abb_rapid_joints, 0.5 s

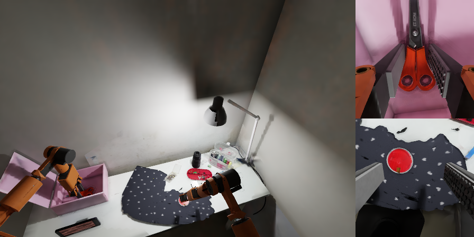R joints 118 -100 -112 -80 0 88 7, 441 -66 92, 34 11 -93, 30 -95 -1, 72. L joints -105 -73 105 -81 -19 91 -111, 466 505 30, 0 0 -100, 98 18 0, 29. Torso joints 99. Base. Camera 61 -1 890, 77 2 -64, 4 -100 1
T_ROB_R: MoveAbsJ [117.7,-99.6,-112.3,-79.7,0.1,87.8,7.1], vmax, fine, tool0;
T_ROB_R: g_MoveTo 71.8;
T_ROB_L: MoveAbsJ [-104.7,-73.3,104.5,-80.6,-19.4,91.4,-111.1], vmax, fine, tool0;
T_ROB_L: g_MoveTo 29.0;
Set_torso [99.5];
Set_base [0.0,0.0,0.0];

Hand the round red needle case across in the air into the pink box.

T_ROB_R: MoveAbsJ [120.1,-101.9,-115.3,-69.7,-0.8,82.2,11.7], vmax, fine, tool0;
T_ROB_L: MoveAbsJ [-104.6,-73.4,104.6,-80.1,-19.3,91.0,-111.1], vmax, fine, tool0;
T_ROB_L: g_MoveTo 45.9;
